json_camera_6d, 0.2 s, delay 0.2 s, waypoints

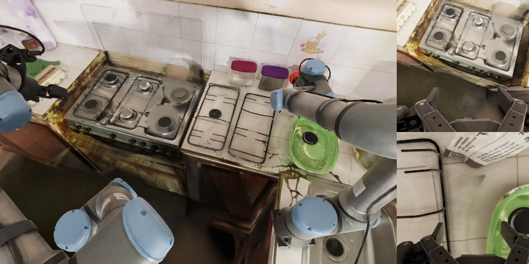R 451 -89 1072, 5 50 87, 93 30 -23, 87. L -477 -110 710, -1 9 100, 100 -5 1, 88. Camera 956, -2 -55 -83
{"right": {"position": [0.451, -0.089, 1.072], "rotation": [0.370, -0.816, 0.444, 0.927, 0.297, -0.227], "gripper": 0.087}, "left": {"position": [-0.477, -0.110, 0.710], "rotation": [-0.055, -0.995, 0.086, 0.998, -0.054, 0.014], "gripper": 0.088}}

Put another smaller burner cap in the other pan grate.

{"right": {"position": [0.564, -0.016, 1.029], "rotation": [0.400, -0.809, 0.431, 0.915, 0.327, -0.236], "gripper": 0.088}, "left": {"position": [-0.477, -0.110, 0.710], "rotation": [-0.055, -0.995, 0.086, 0.998, -0.054, 0.014], "gripper": 0.088}}
